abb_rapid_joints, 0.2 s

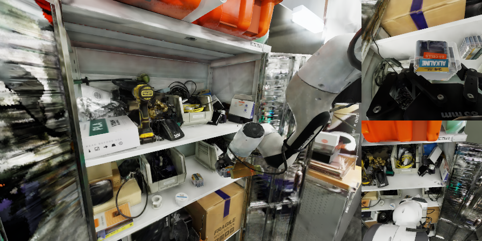R joints -7 25 -5 -119 -92 175 94, 658 -84 119, 55 -23 -80, 29 95 -7, 76. Camera 166 448 529, 86 -46 -22, -47 -88 1
MoveAbsJ [-7.2,24.6,-5.5,-118.8,-91.6,175.4,94.4], vmax, fine, tool0;
g_MoveTo 76.2;

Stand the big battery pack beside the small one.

MoveAbsJ [-8.1,32.2,-5.5,-110.2,-97.5,179.5,96.5], vmax, fine, tool0;
g_MoveTo 35.4;
